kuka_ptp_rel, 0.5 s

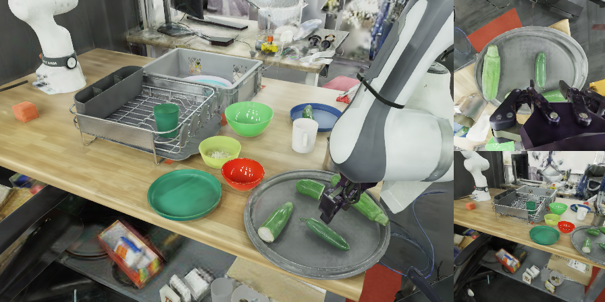R joints -65 9 53 -171 5 189 -35, 350 -46 92, 20 6 -98, -28 96 0, 55. Camera -47 369 602, 76 -33 -56, -40 -92 0

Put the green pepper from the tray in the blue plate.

PTP_REL {A1 15.69, A2 14.47, A3 -19.09, A4 4.05, A5 1.05, A6 12.08, A7 -11.41}
GRIP(54.5)
